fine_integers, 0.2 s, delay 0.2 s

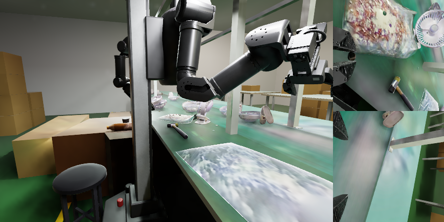R 378 -437 210, 75 32 -58, 39 -92 0, 92. L -82 258 77, 59 -59 -55, -71 -71 1, 15. Camera -282 -860 264, 26 95 -18, 96 -26 -1
37760,-43731,20989,-25884,-5289,-13377,9240,-8239,25828,7658,22957,-9482,12282,1522

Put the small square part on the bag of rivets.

37760,-43731,20989,-25884,-5289,-13377,9240,-7978,25940,7931,22920,-9478,12405,1118
